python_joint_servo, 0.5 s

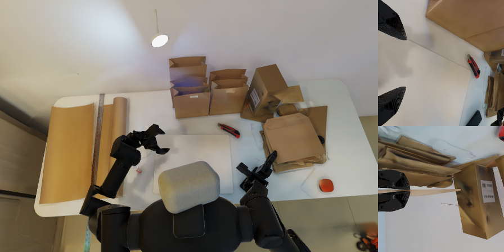R joints 30 -29 13 -114 33 54 -36, 338 -488 116, 76 -64 -12, 3 -16 99, 2. L joints -16 34 -25 -108 -8 42 -64, 444 102 114, 17 -64 -74, -97 -26 0, 92. Camera 19 -11 1317, 39 -1 -92, -6 -100 -2
right.servo_j([0.532, -0.514, 0.218, -1.983, 0.575, 0.934, -0.624])
right.gripper.move(0.002)
left.servo_j([-0.271, 0.592, -0.433, -1.887, -0.137, 0.740, -1.122])
left.gripper.move(0.092)

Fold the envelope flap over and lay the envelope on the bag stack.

right.servo_j([0.655, -0.546, 0.014, -2.160, 0.337, 0.822, -0.404])
right.gripper.move(0.000)
